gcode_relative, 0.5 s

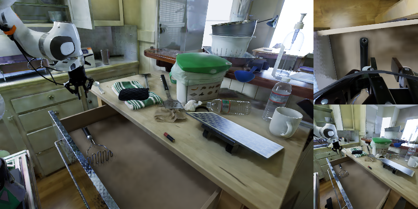R 376 289 33, 6 11 -99, 100 -9 5, 30. Camera 169 -529 389, 59 66 -46, 76 -65 2

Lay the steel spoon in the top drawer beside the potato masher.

G91 G1 X43.2 Y40.6 Z11.5 A0.5 B0.3 C-1.6 S30.0
